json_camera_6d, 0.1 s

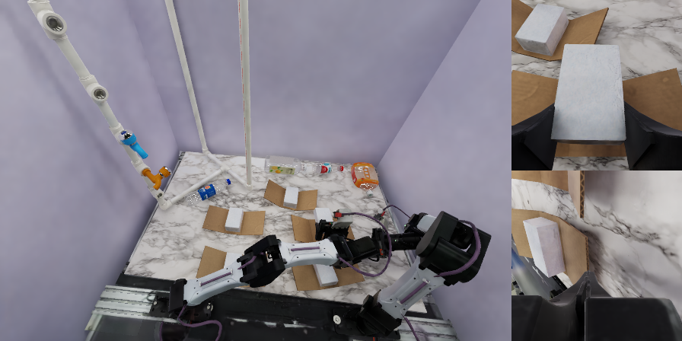R 417 321 808, -72 28 63, 68 43 59, 0. L 281 217 841, -4 -54 84, 100 0 5, 61. Camera 851, 2 -69 -73
{"right": {"position": [0.417, 0.321, 0.808], "rotation": [0.107, -0.861, 0.498, 0.682, 0.428, 0.593], "gripper": 0.000}, "left": {"position": [0.281, 0.217, 0.841], "rotation": [0.028, -0.843, -0.537, 0.999, 0.002, 0.049], "gripper": 0.061}}

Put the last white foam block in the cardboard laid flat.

{"right": {"position": [0.417, 0.321, 0.808], "rotation": [0.108, -0.861, 0.496, 0.681, 0.428, 0.594], "gripper": 0.000}, "left": {"position": [0.284, 0.233, 0.856], "rotation": [0.012, -0.843, -0.537, 0.998, -0.020, 0.053], "gripper": 0.054}}
